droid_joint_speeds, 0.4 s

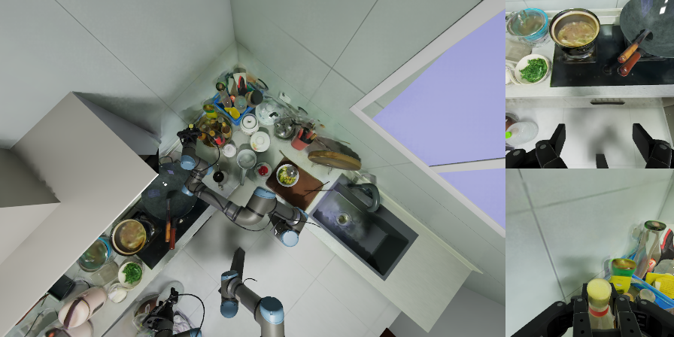R joints -78 -137 -48 -39 48 33, 961 -413 344, 66 -56 -50, -64 -77 0, 29. L joints -46 -53 -110 -85 73 40, 370 358 413, 48 2 -88, 0 -100 -2, 87. Camera 418 -394 1453, 7 -7 -100, -74 -67 0

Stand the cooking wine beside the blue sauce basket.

[0.01, 0.01, -0.02, 0.00, -0.01, 0.01, 1.00, 0.00, 0.00, 0.00, 0.00, 0.00, 0.00, 0.00]
